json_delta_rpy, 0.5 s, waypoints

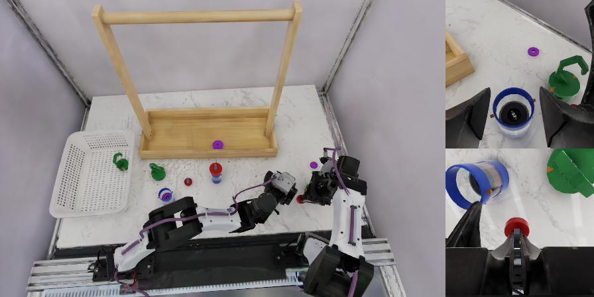R 179 -330 100, 40 20 -90, -28 -90 -33, 7. L 243 -271 113, 74 -67 -8, -67 -74 1, 59. Camera -105 -36 965, 50 -2 -87, -6 -100 -1

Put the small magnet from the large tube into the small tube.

{"right": {"position": {"x": 2.6, "y": -9.6, "z": 9.9}, "rotation": {"roll": -5.3, "pitch": -0.4, "yaw": -0.9}, "grip": 0.00}, "left": {"position": {"x": 4.4, "y": 34.3, "z": 65.6}, "rotation": {"roll": -11.3, "pitch": 29.3, "yaw": -4.0}, "grip": 0.60}}
